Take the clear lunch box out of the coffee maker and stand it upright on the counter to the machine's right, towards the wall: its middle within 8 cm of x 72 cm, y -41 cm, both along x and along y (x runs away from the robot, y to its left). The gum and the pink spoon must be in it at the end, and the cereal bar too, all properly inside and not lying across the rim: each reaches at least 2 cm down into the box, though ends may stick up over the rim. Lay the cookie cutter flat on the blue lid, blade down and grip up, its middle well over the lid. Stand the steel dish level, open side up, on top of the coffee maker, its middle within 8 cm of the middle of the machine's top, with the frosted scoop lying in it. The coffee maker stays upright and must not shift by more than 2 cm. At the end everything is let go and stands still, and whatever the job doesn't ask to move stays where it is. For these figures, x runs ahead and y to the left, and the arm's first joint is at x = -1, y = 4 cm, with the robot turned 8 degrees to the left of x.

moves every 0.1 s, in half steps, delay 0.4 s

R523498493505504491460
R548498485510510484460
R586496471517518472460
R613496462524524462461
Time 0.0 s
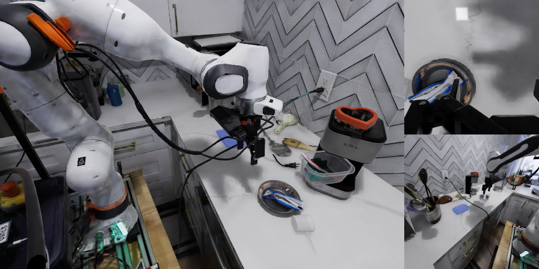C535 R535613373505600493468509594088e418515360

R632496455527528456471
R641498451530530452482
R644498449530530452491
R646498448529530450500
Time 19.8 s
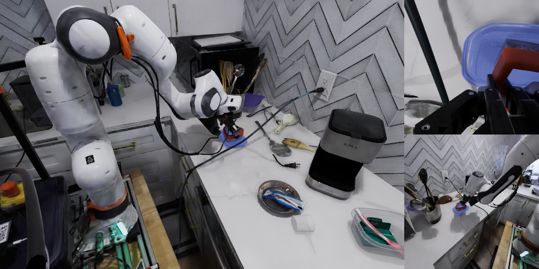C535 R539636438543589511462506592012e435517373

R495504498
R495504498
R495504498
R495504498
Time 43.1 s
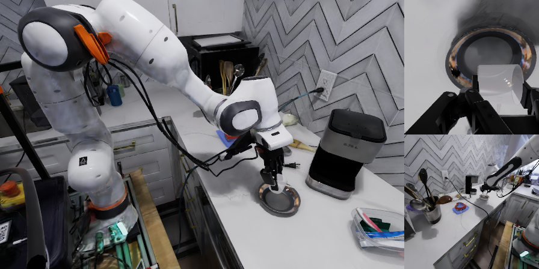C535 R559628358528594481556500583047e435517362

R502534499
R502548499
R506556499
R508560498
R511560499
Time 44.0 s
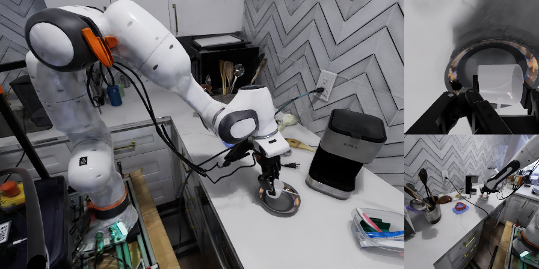C535 R558635358528594481555500584047e438517363

R510506497502506499490
R510506497502506499490
R508506498500506500490
R507506496
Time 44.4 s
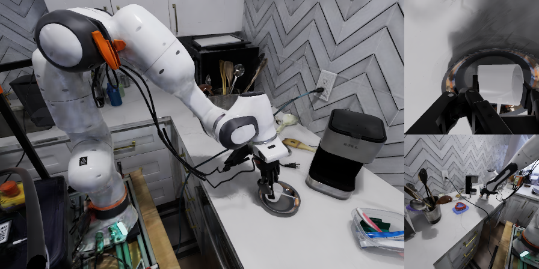C535 R559639358528594481554501584047e440518364

R508504498
R508500498
R505500497
hold
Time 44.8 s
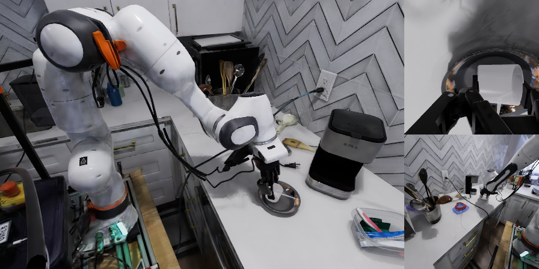C535 R559640358528594481556500583047e441518364

hold
hold
R496500500
R496500500
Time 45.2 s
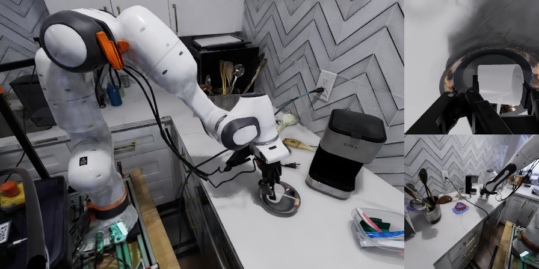C535 R560640358528594480557500582047e442518365

R496500500
R496500500
R496500500
R496500500
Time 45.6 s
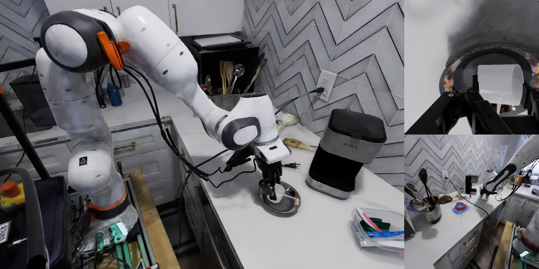C535 R560640358528594480557500582047e442518365

R496500500500500500514
R496500500500500500513
R496500500500500500513
R496500502500500500507
R489472505
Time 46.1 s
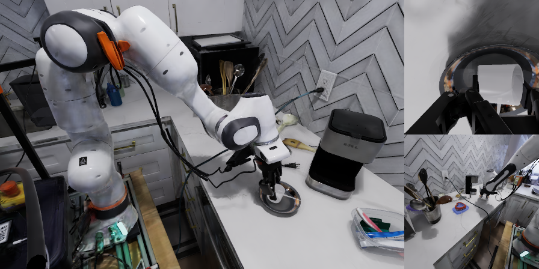C535 R560640358528594480557500582047e442518365

R481444511
R471432496521496497500
R464428477540494491500
R459450458557490490500
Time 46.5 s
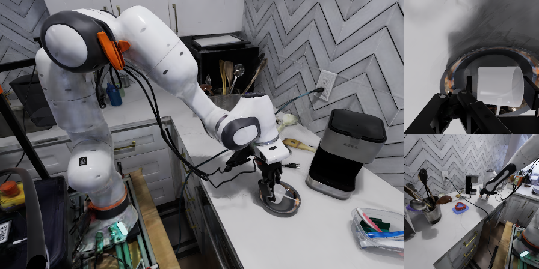C535 R560640358527594480557501582060e441518364

R465470457546490489500
R471488454550488484500
R475498463552488483500
R486500476546488484500
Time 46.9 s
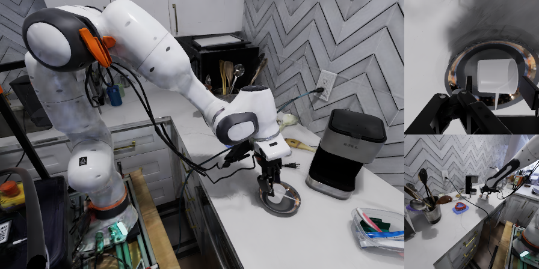C535 R557633357528596490557492582060e436517362

R486500462550488484500
R486496462553488485500
R491492453558488483500
R500488451548490483500
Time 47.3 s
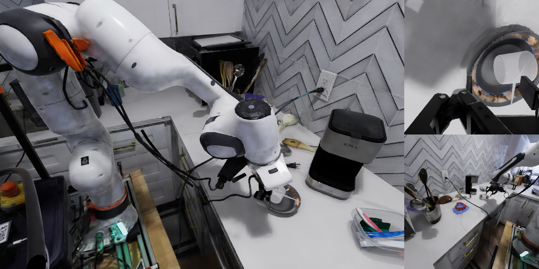C535 R553631349531594516553469579060e430516357

R511492454535492485500
R520496468517494489500
R524500481505496493500
R524502486
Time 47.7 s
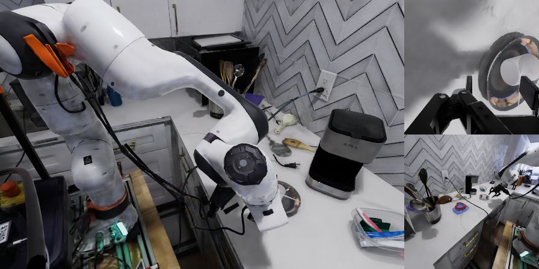C535 R547632343534583544548444568060e431516353

R522500489
R519498489499502494500
R519496489499502494500
R514498488
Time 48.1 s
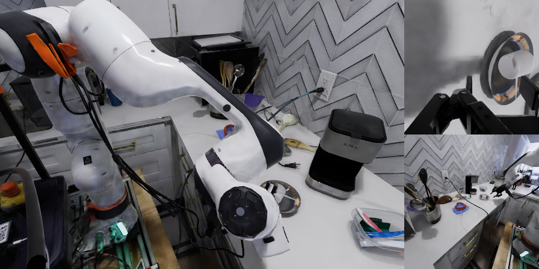C535 R546631340535576555544435562060e436517354

R509500491
R505500496
hold
hold
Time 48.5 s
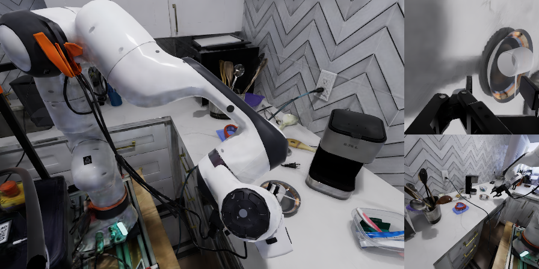C535 R548631339537575555543434562060e437517355

hold
hold
hold
hold
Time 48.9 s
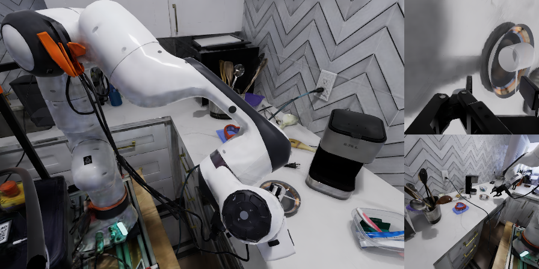C535 R549631338537575554542434562060e438518355

R498500501500500500464
R498500501500500500464
R504512509500500500467
R511524517500500500477
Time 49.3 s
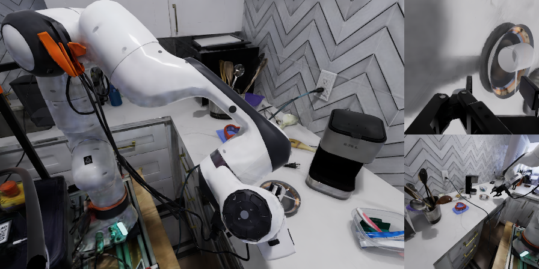C535 R549631338537575554542434562060e438518355

R516536523500500500487
R518546527
R520552528
R521552525
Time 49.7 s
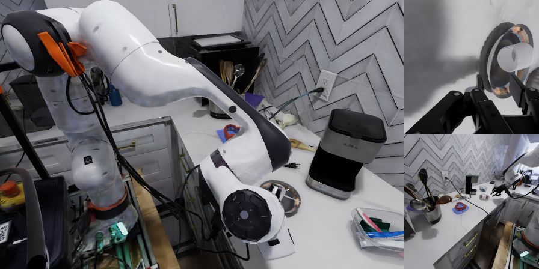C535 R549631339538575555542434562032e439518356

R517538516
R512524505
R508512498
R505502497
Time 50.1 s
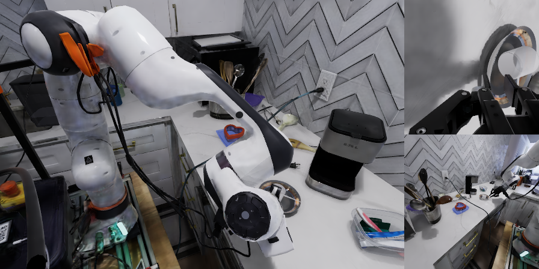C535 R552637344538574556542433561024e444519359

R504500498
hold
hold
hold
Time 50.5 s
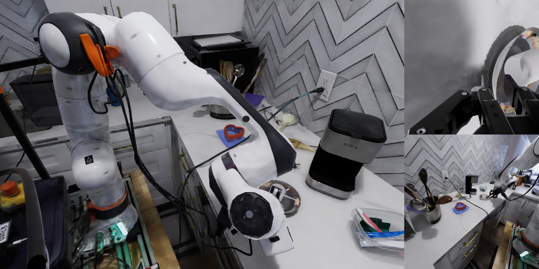C535 R553640345537575555543434562024e448520361

R500502496
R500502496
R500502496
hold
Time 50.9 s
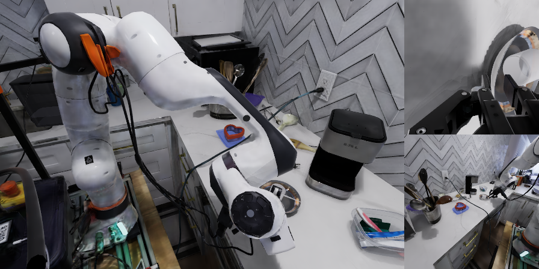C535 R553640345537575555542434562024e448520361

hold
hold
hold
R502500499498500501476
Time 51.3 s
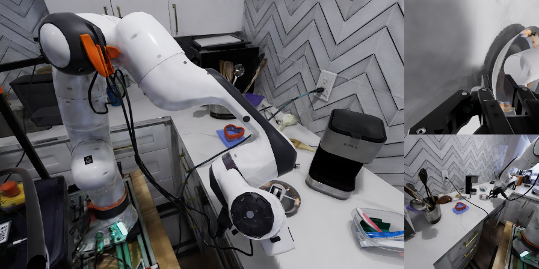C535 R553640345537575555542434562024e448520361

R502500499498500501476
R500500500500500500479
R500500500500500500489
hold
hold
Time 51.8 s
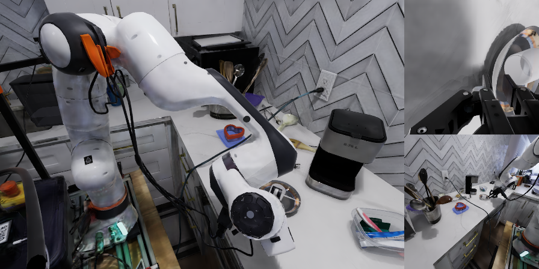C535 R553640345537575555542434562016e448521361

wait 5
R498474501
R498446501
R501406502500502500496
R502372508
R508336516504510500496
R510318524506514499496
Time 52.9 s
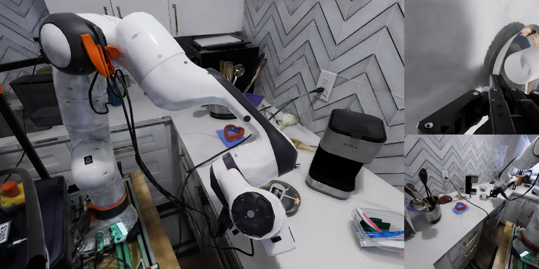C535 R554640344537575554542434562004e447520361

R512306530505518497496
R511304532505518497496
R511308528505520497497
R511314523504520500496
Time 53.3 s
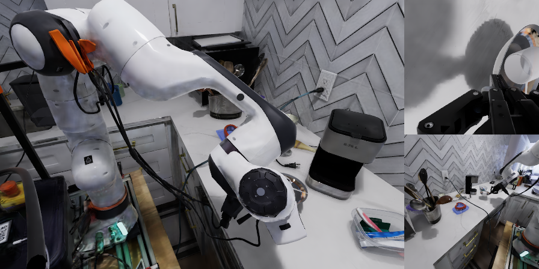C535 R556625343538577552544436563004e438518356

R520324523504522503496
R528330526502522504497
R550350538501520506497
R571366545502518508496
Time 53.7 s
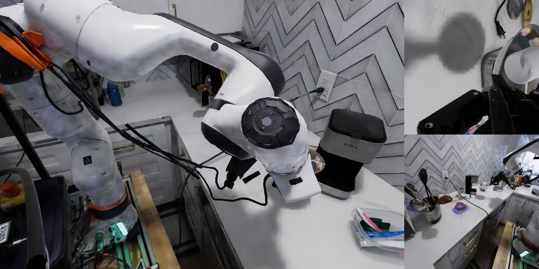C535 R560597347544575550547434558004e422516350

R602420555500514509497
R631466558498512510497
R652514564498510510497
R662540572499508512497
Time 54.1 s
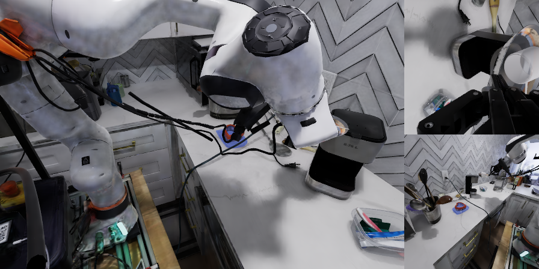C535 R567571352551573546551431552004e418516350

R646550558500506509497
R624552544499506507497
R590542525500504504497
R562530512
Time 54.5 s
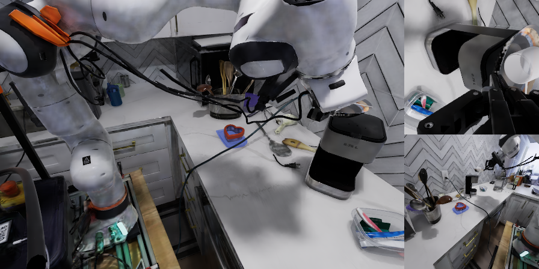C535 R583563361553573544554431549004e430516356

R543520501
R534518497
R522508496
R514502497
